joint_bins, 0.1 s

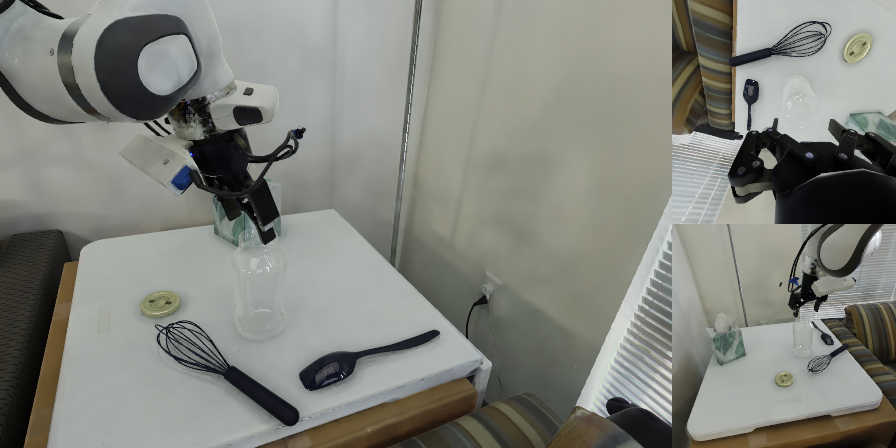R joints 12 35 -9 -106 -4 157 23, 716 34 187, 29 -9 -95, 26 96 -1, 88. Camera 310 -354 477, 77 46 -44, 54 -84 6

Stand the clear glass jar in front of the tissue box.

128 130 128 129 128 128 128 255
